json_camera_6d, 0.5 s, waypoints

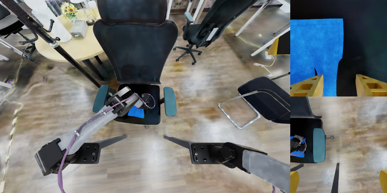R 356 -109 190, 0 -8 100, 100 3 1, 93. L -12 98 857, 15 17 97, 95 23 -19, 34. Camera 848, 0 -38 -93
{"right": {"position": [0.356, -0.109, 0.190], "rotation": [0.026, -0.996, -0.083, 1.000, 0.026, 0.006], "gripper": 0.093}, "left": {"position": [-0.012, 0.098, 0.857], "rotation": [0.260, -0.957, 0.128, 0.954, 0.234, -0.187], "gripper": 0.034}}

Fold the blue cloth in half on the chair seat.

{"right": {"position": [0.356, -0.109, 0.190], "rotation": [0.026, -0.996, -0.083, 1.000, 0.026, 0.006], "gripper": 0.093}, "left": {"position": [-0.015, 0.096, 0.843], "rotation": [0.246, -0.960, 0.132, 0.960, 0.222, -0.173], "gripper": 0.034}}
